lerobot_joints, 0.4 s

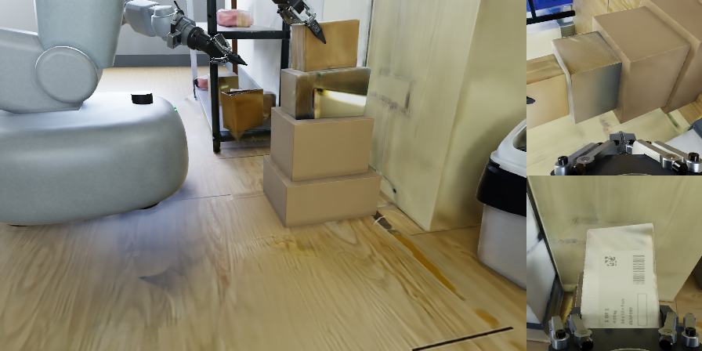R joints -126 -24 81 123 123 -13 51, 531 -254 447, 68 0 -73, 5 -100 4, 71. L joints 51 -41 28 -123 74 18 21, 404 -29 366, 70 -62 -35, -8 43 -90, 0. Camera 159 -1120 507, 25 88 -41, 96 -27 1
{"right_j1.pos": -126.1, "right_j2.pos": -24.5, "right_j3.pos": 81.2, "right_j4.pos": 122.7, "right_j5.pos": 123.1, "right_j6.pos": -13.3, "right_j7.pos": 50.6, "right_grip.pos": 73, "left_j1.pos": 51.3, "left_j2.pos": -41.4, "left_j3.pos": 27.9, "left_j4.pos": -123.1, "left_j5.pos": 73.7, "left_j6.pos": 17.7, "left_j7.pos": 21.2, "left_grip.pos": 0}

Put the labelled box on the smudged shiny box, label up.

{"right_j1.pos": -126.4, "right_j2.pos": -24.5, "right_j3.pos": 81.0, "right_j4.pos": 122.5, "right_j5.pos": 122.8, "right_j6.pos": -13.2, "right_j7.pos": 50.4, "right_grip.pos": 32, "left_j1.pos": 51.3, "left_j2.pos": -41.4, "left_j3.pos": 27.9, "left_j4.pos": -123.1, "left_j5.pos": 73.7, "left_j6.pos": 17.7, "left_j7.pos": 21.2, "left_grip.pos": 0}
